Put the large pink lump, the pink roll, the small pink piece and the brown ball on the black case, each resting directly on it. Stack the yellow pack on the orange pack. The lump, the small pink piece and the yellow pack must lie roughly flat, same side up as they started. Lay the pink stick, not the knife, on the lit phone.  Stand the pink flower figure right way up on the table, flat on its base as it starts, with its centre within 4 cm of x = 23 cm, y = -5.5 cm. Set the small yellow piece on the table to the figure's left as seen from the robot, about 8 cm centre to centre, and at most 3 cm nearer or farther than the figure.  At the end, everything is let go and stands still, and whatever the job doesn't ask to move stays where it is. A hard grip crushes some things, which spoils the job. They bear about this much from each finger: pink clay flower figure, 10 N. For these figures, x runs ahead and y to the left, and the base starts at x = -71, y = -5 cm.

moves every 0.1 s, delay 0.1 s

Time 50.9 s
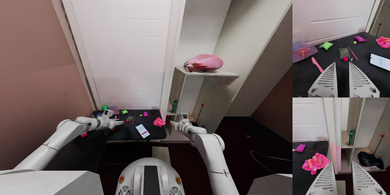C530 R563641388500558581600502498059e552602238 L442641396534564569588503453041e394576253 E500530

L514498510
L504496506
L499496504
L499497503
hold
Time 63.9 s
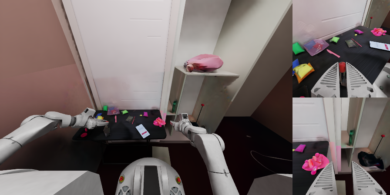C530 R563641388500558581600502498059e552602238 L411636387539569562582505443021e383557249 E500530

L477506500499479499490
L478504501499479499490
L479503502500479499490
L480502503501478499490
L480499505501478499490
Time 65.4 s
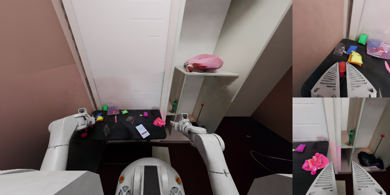C530 R563641388500558581600502498059e552602238 L370638387458567561585505552021e417596254 E500530

L478514508501492499490
L489518504
L496516502
L497513500
L498508499
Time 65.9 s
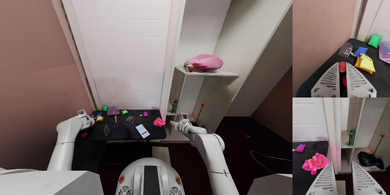C530 R563641388500558581600502498059e552602238 L364645390454567558580503561021e418595259 E500530

L498505499
L498502500500500501524
L499501500500500501524
L499500499500500501521
hold
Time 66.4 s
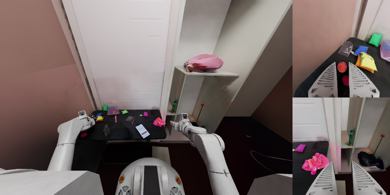C530 R563641388500558581600502498059e552602238 L363647390454567558580503560042e418595258 E500530

hold
hold
hold
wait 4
L505484497
L510468494500502500500
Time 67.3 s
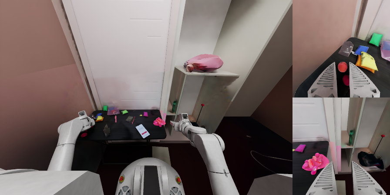C530 R563641388500558581600502498059e552602238 L363646389453567558580504560043e418595258 E500530

L531470501500509500491
L550477510500516500491
L556490514500520500495
L551498515500520500500
L546502513500520500500e470482492
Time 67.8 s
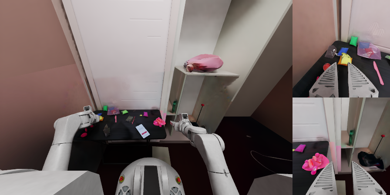C530 R563641388500558581600502498059e552602238 L383635394467566567591504541034e415594256 E500530

L543500514501520500500e467478494
L537501512500520501500
L537501512500520501500
L536500512501519501500
L534500512501519501500
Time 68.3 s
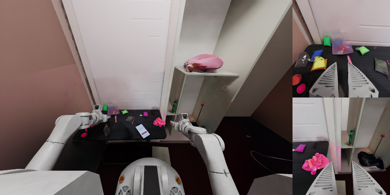C530 R563641388500558581600502498059e552602238 L408636403495565575600503504034e401584256 E500530

L533500512500520501500
L531496514501519501500
L530494516502519501500
L532494517502519501500
L532492518502519501500
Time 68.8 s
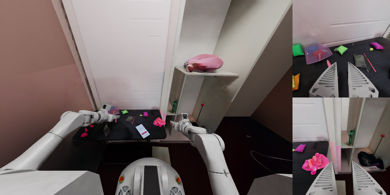C530 R563641388500558581600502498059e552602238 L430638409523565572595503468034e393573264 E500530

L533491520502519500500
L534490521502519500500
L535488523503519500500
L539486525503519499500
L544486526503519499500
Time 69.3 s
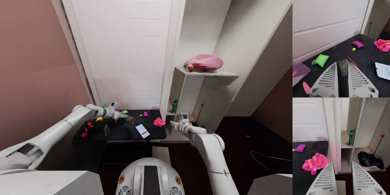C530 R563641388500558581600502498059e552602238 L451640415547565559576503436034e395565281 E500530

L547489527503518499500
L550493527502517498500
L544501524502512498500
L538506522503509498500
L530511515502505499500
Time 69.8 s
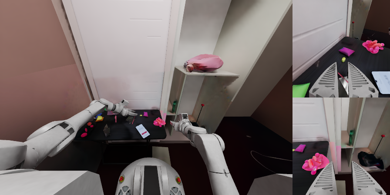C530 R563641388500558581600502498059e552602238 L475643424563564544555503416034e409561303 E500530

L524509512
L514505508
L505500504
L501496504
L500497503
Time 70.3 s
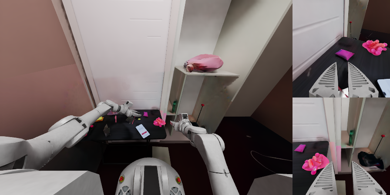C530 R563641388500558581600502498059e552602238 L483647427565563542552504415034e418561310 E500530

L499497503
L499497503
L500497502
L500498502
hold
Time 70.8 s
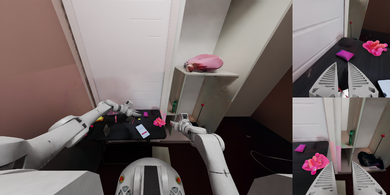C530 R563641388500558581600502498059e552602238 L483647427565563543552504415034e418561310 E500530

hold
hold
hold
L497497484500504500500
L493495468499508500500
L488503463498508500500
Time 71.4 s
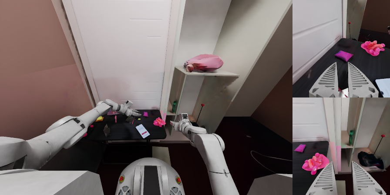C530 R563641388500558581600502498059e552602238 L483645424566563541549505413034e416561308 E500530

L489508466499507500500
L494507480500504500500
L498504491
L500501497
L500501498
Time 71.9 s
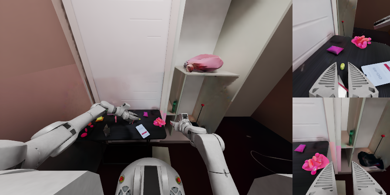C530 R563641388500558581600502498059e552602238 L480646414569563535542505409034e410562303 E500530

L500501498
hold
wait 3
L501502501
L502503501
L504503502
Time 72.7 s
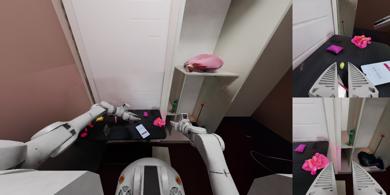C530 R563641388500558581600502498059e552602238 L480647414569563535542504409034e410563303 E500530

L505503502
L504504503
L504504503
L504503503
L504503502
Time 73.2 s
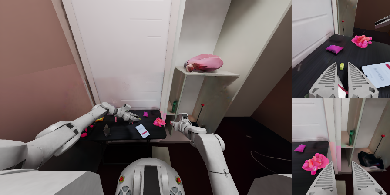C530 R563641388500558581600502498059e552602238 L481649414569563535542503409034e412563304 E500530

L504504502
L504504503
L503503503
L502502502
L501502501
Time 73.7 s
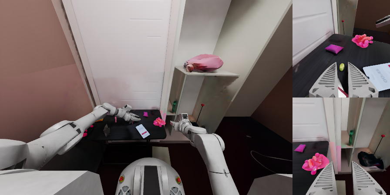C530 R563641388500558581600502498059e552602238 L483651415569563535542503409034e414563306 E500530

L501502501
L501502501
L501502501
L500503501
L500500500500500500500
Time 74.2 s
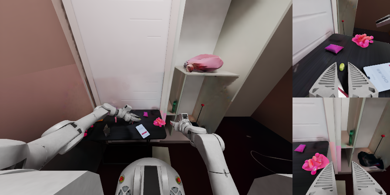C530 R563641388500558581600502498059e552602238 L483652415570563535542503409034e415564306 E500530

hold
hold
hold
hold
L500501500500500500466
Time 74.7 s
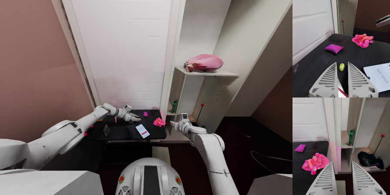C530 R563641388500558581600502498060e552602238 L483652415570563535542503409034e415564306 E500530

L500501500500500500466
L500500500500500500486
L500500500500500500488
L500500500500500500488
L501500500500500500488
L499491500
L498483500501501501490
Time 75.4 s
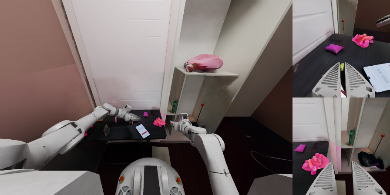C530 R563641388500558581600502498060e552602238 L483651415570563535542503410013e414563306 E500530

L496480499
L496480498
L497489498
L498496499
L500500499
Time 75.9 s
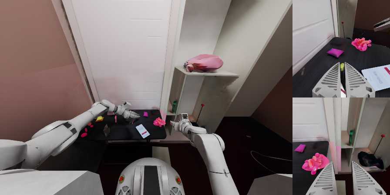C530 R563641388500558581600502498060e552602238 L482644416569563535542505409013e409562302 E500530

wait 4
L487493496500493499490
L474486493500486500490
L465497486499482501490
L466504484498481501490
L470510483497480501490
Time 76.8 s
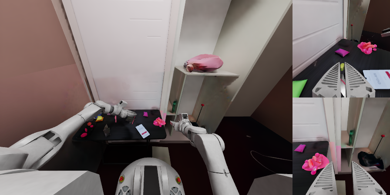C530 R563641388500558581600502498060e552602238 L471637415562561550560505420013e400565290 E500530

L473510484498480501490
L476511483498481501490
L477510484498481501490
L479509486498480500490
L481509486499480500490
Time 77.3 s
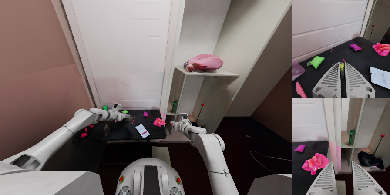C530 R563641388500558581600502498060e552602238 L454637411539562568585505447013e395572271 E500530

L482508487499480500490
L483506487499481499490
L482504489499481499490
L481504489499480499490e531532482
L481503490499480499490e536532484
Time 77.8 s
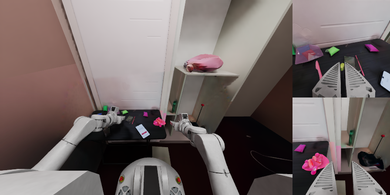C530 R563641388500558581600502498060e552602238 L441639405512563577598505481013e403584260 E500530

L480503490500479499490
L477502491500479499490
L475502490500480499490
L471501490500480499490
L467501489500479499490
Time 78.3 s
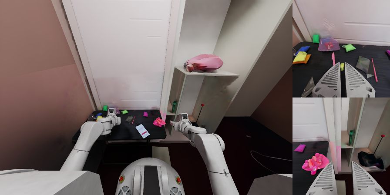C530 R563641388500558581600502498060e552602238 L428640400484563576598504518013e420597254 E500530

L469509491500485500490
L473517493500490500490
L481522494500495500490
L492523496
L496518497
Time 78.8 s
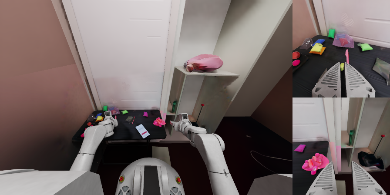C530 R563641388500558581600502498060e552602238 L416646396470563572593503536013e427600252 E500530

L498513498
L498508499
L498505500
L499502500500500501519
L499500500500500501519
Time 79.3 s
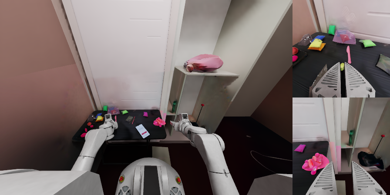C530 R563641388500558581600502498060e552602238 L415651395470563571593503537013e426600251 E500530

L499499500500500501516
hold
hold
hold
hold
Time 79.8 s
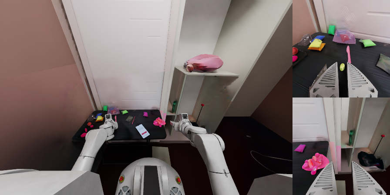C530 R563641388500558581600502498060e552602238 L415651395470563571593504536029e426600251 E500530

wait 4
L502484496
L504468492
L527466494500508499493
L547472497500515499493
L555486501500519499500
L557498504500520500500
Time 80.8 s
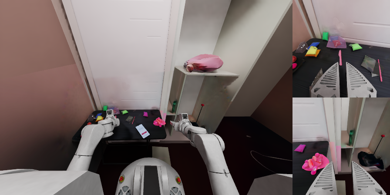C530 R563641388500558581600502498060e552602238 L427638394479563575597504524022e425599251 E500530

L555505504500520500500
L552505505500520500500
L544509505500516500500
L538513504500512500500
L529515503500507500500
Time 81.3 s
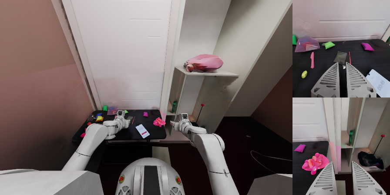C530 R563641388500558581600502498060e552602238 L455642397505563577600504491022e417595254 E500530

L522514503501503500500
L512507503
L505501502
L501498501
L502499501
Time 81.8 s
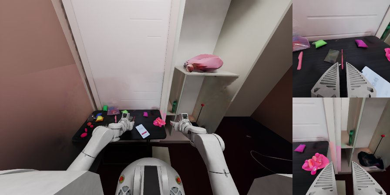C530 R563641388500558581600502498060e552602238 L462647397508563577599504487022e417595256 E500530

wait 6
L500501501500500500494
L500503503500500500494
L501503504
L501503504
L500503504
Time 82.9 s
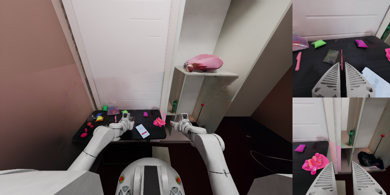C530 R563641388500558581600502498060e552602238 L463648399508563577599504487016e417595257 E500530

L500504504
L501504504
L501504504
L500503504
L500503504
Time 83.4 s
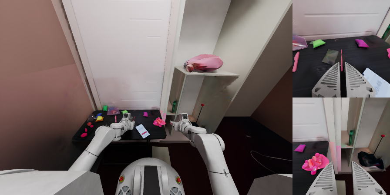C530 R563641388500558581600502498060e552602238 L463650401508563577599504487016e418595259 E500530

L501503504
L500503502
L500503501
L500503500
L500503500
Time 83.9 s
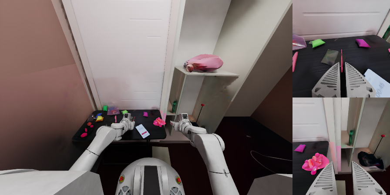C530 R563641388500558581600502498060e552602238 L463651402508563578599504487016e418595260 E500530

L499502500
L499503500
L499503500
L500503499
L500504499
